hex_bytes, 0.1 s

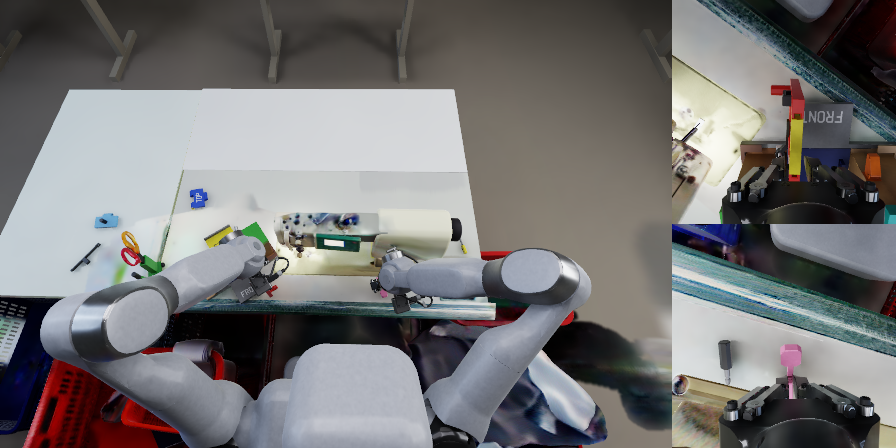R 123 1160 335, -7 98 21, -96 -1 -29, 6. L -269 1043 354, -15 96 22, -82 1 -57, 21. Camera 1171, -2 90 44, 100 2 0

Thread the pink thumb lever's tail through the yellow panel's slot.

7EE8007A07FD809802FFF7FE80B79B7F9800803BFB
